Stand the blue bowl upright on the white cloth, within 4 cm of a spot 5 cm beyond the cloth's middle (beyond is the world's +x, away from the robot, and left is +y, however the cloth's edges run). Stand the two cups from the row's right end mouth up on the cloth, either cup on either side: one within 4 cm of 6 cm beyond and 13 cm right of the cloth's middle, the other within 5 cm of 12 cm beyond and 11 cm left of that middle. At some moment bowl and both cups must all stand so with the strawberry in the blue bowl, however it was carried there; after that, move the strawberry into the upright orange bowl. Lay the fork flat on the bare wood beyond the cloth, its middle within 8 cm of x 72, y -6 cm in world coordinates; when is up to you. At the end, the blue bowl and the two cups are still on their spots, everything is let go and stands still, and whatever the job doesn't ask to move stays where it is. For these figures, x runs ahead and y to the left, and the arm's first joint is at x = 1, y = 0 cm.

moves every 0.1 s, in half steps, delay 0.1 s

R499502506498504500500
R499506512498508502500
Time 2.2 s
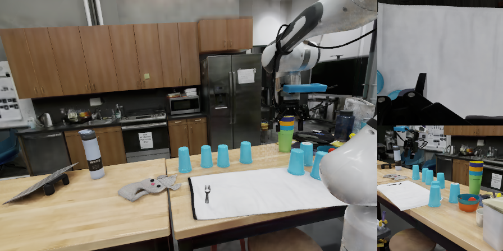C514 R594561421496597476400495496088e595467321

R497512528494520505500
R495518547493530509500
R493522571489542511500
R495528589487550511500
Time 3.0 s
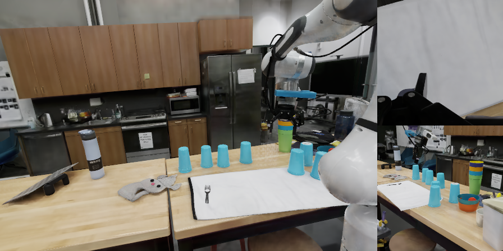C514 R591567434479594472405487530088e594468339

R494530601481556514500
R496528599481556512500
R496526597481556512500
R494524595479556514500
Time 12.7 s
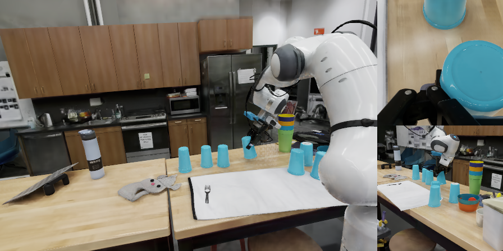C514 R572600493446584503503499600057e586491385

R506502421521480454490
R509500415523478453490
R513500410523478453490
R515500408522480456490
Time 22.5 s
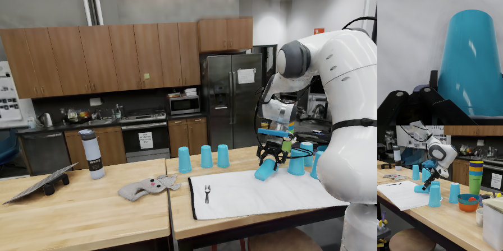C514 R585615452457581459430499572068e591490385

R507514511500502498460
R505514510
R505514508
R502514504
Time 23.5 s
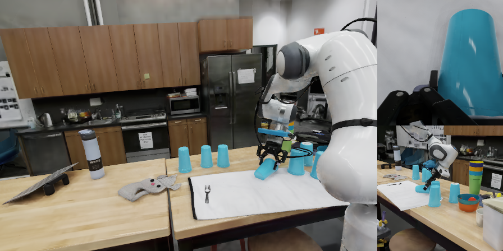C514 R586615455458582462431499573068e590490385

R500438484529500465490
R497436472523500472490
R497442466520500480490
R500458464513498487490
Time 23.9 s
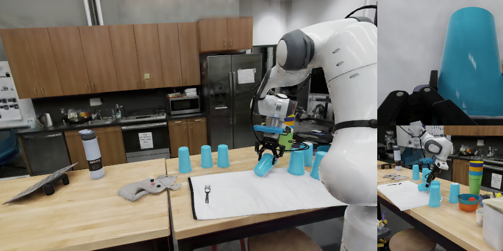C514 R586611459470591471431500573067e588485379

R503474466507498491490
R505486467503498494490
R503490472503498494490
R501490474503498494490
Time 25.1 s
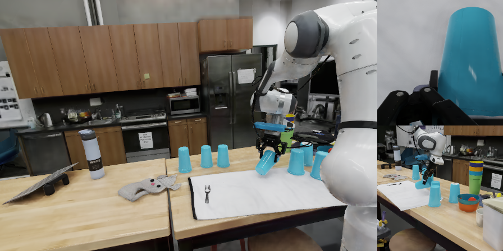C514 R586605454475594477431499573067e588478369

R501504506
R501504506
R501504506
R501504506
R501504506
R501504506
R500502504502500496490
R500500504503500494490
R502496500511498485490
R502494496518498478490
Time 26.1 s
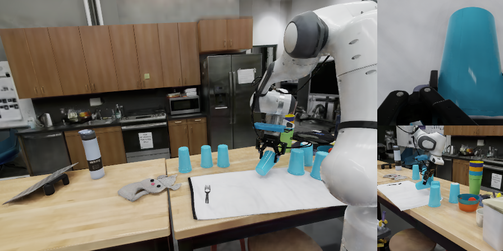C514 R587606455477595478431500572067e587478369

R503488486525498471490
R499482472529498469490
R500474464531496467490
R500472458533496467490
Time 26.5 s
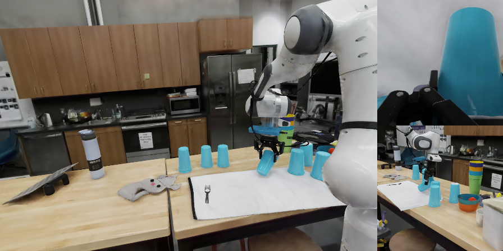C514 R588606457494599489430503571067e586476365

R502472458535496466490
R502474458535496468490
R502476458533498469490
R502476460533498469490
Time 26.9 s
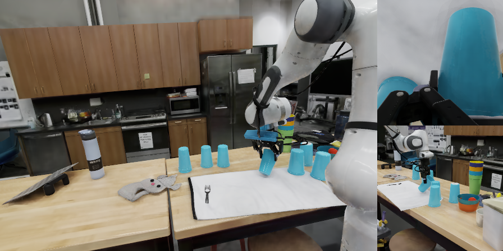C514 R589604456515599507429506570067e587472356

R502478462533496469490
R502478464533496469490
R501480466533496471490
R501480468533496469490
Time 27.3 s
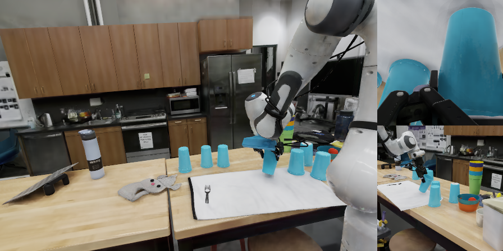C514 R590602454532592522429508570067e588470350

R501486472533496469490
R507490473533498467490
R508496477527500471490
R508500481522500476490
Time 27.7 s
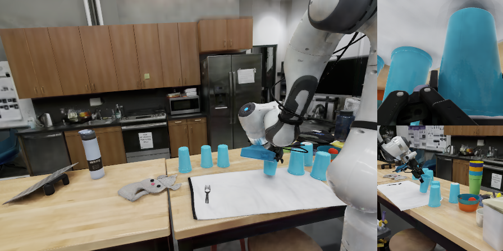C514 R589602451546579540428507569067e588469348

R509504485518500480490
R509506489513500485490
R509512489509500487490
R509514491507500487490
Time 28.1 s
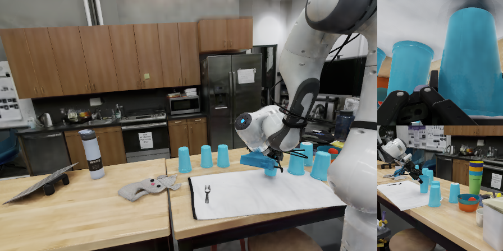C514 R589602451552571547429506570067e586470349

R507510491503500490490
R507506491501500492490
R505500491
R507498493
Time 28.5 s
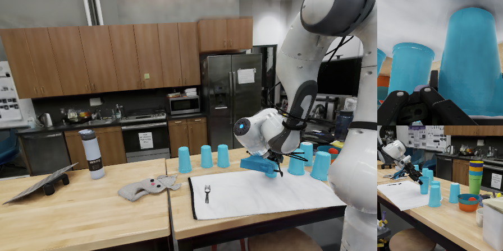C514 R590604450554569549429507570067e585470351

R507498493
R507498493
R505498493
R505498493
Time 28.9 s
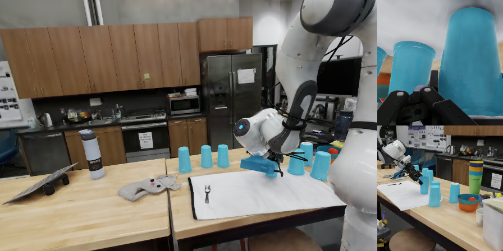C514 R590604450555568549429508570067e585470351

R503498494
R504498496
R504498498
R502498498
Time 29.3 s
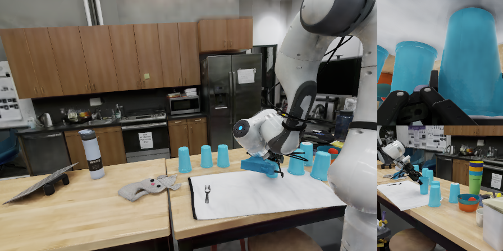C514 R590604450556567549429509570067e584470351

R502498498
hold
hold
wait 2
R500498500500500502521
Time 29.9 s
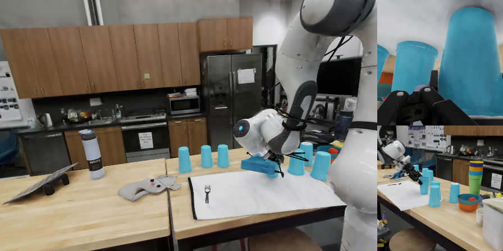C514 R591604450556567548429509570067e585470351

R500498500500500502521
R498498500500500502521
R498498500500500502514
R498500500500500500505
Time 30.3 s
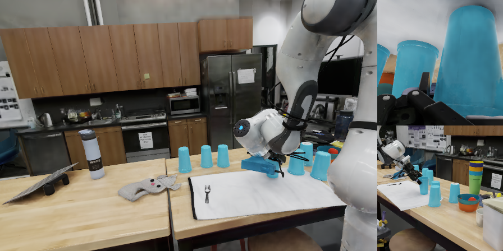C514 R591604449556567549429508570086e585470350

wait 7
R496492498
R491482495
R480450486
R473422475
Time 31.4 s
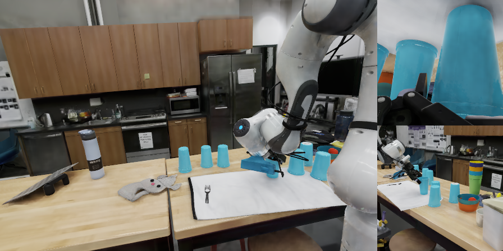C514 R590603449556567549429508570088e585470350

R454408460494496503500
R439404450488492505500
R426430443483486508500
R420458442477484508500
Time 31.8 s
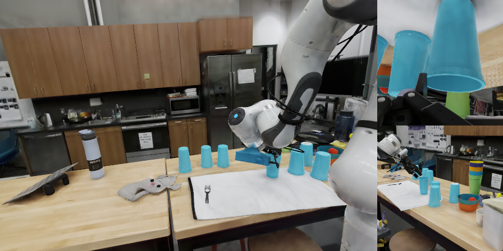C514 R582592446552570549427507568088e588468339

R426482447477484508500
R423500452475482511500
R419510456473480511500
R413516459471480515500
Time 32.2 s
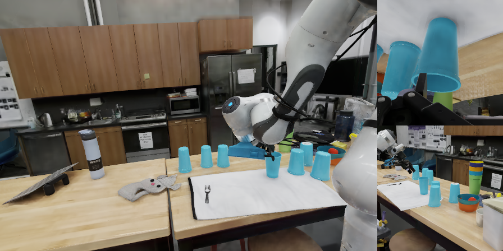C514 R571589440546576546422509562088e591467332

R408518461471478515500
R406516463472478517500
R404514465472478517500
R402514468472478517500
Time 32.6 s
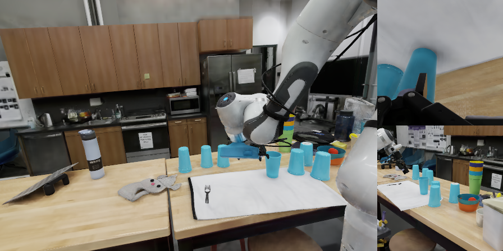C514 R557592433535586538415511552088e591467331

R401514472472478517500
R401514476471478515500
R399518478471478515500
R397520478471478515500
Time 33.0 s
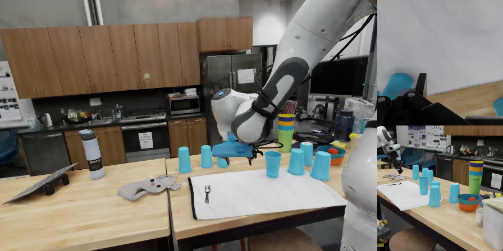C514 R544593426524593530409510541088e590467332

R397524480471478515500
R397524480472478517500
R398524482472478517500
R402522484473478515500
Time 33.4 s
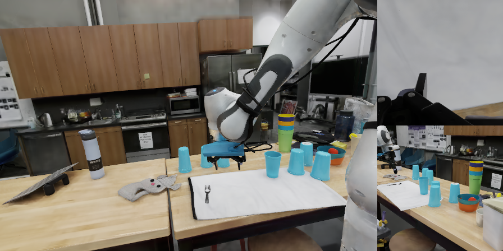C514 R530596421513597519405507530088e587467335

R425518494481484510500
R433518497483486510500
R441516498485488508500
R443514498485490508500
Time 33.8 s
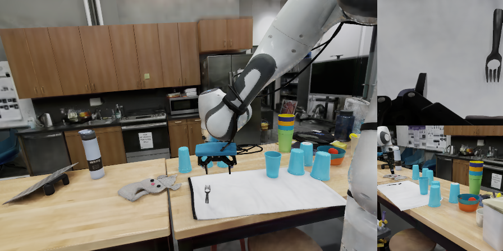C514 R520597417506599511402504521088e584468338

R450512499487490507500
R456512498486492505500
R462512500488494505500
R468510503490496503500
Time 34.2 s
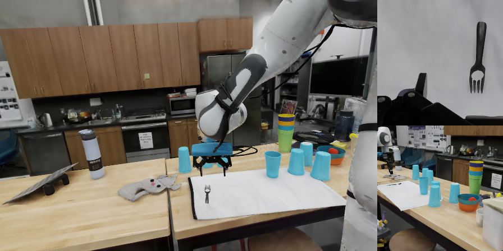C514 R515599416503600506401502517088e581468340

R470508503492496503500
R470508501490494503500
R468506499490494503500
R468506499490496503500
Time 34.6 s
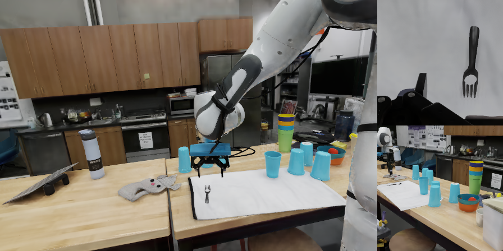C514 R512599415501600504401500515088e580469342

R474506501492496501500
R480506500492498501500
R484506502494498501500
R486504501494498501500
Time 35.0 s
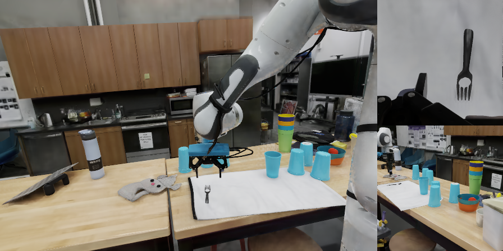C514 R511600415500600503401500514088e579469342

R486504501494498501500
R486504501494500501500
R488504503
R492504503
